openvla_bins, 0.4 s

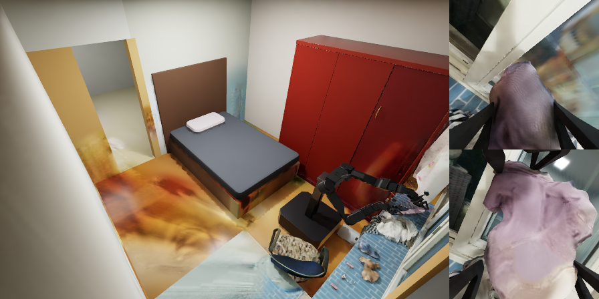R 1591 572 1965, 69 28 -67, -69 -5 -72, 100. L 1714 502 1874, 58 77 -26, -32 -9 -94, 66. Base. Camera 1852, 0 -79 -61

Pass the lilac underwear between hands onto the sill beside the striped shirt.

129 125 125 128 127 127 254 128 128 128 128 128 128 76 128 128 128
